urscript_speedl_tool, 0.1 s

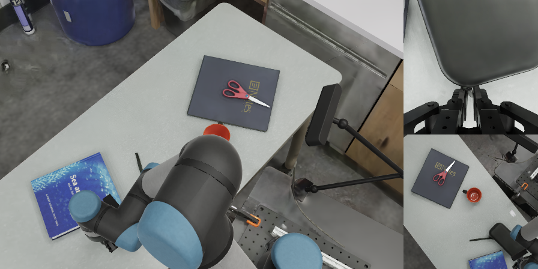R -279 1267 382, 0 100 0, 66 0 -75, 7. Camera 1304, 0 86 51, 100 0 0

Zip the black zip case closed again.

speedl(in_tool([0.000, 0.005, -0.001, 0.01, -0.01, 0.04]), a=5)
rq_move(255)
